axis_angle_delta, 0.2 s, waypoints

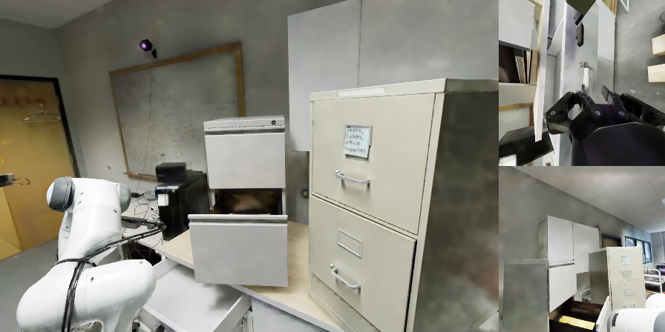R 194 277 -85, 76 -39 -52, -56 0 -83, 42. Camera -185 -549 738, 81 53 -24, 54 -84 -5

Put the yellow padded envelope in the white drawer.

position: 0.9 -0.4 0.3; rotation: -0.43 -0.79 -0.43 1.2; gripper: 4.2
